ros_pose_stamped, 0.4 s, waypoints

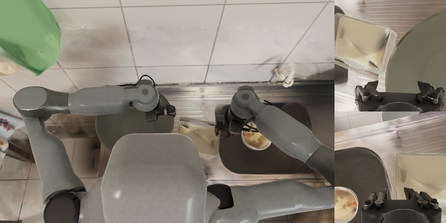R 308 -318 275, -6 3 -100, 20 98 2, 39. L 390 -63 289, 8 -26 -96, -8 96 -27, 89. Camera -14 -49 1293, 40 -2 -92, -2 -100 2
right_pose: {position: {x: 0.3084, y: -0.3182, z: 0.2746}, orientation: {x: -0.098, y: -0.995, z: -0.013, w: 0.030}}
right_gripper: {position: 0.0395}
left_pose: {position: {x: 0.3905, y: -0.0630, z: 0.2895}, orientation: {x: -0.043, y: 0.989, z: -0.135, w: 0.035}}
left_gripper: {position: 0.0894}

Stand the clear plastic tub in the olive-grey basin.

right_pose: {position: {x: 0.3088, y: -0.3178, z: 0.2704}, orientation: {x: -0.098, y: -0.995, z: -0.012, w: 0.030}}
right_gripper: {position: 0.0406}
left_pose: {position: {x: 0.3535, y: -0.1299, z: 0.2809}, orientation: {x: 0.096, y: 0.987, z: -0.110, w: 0.061}}
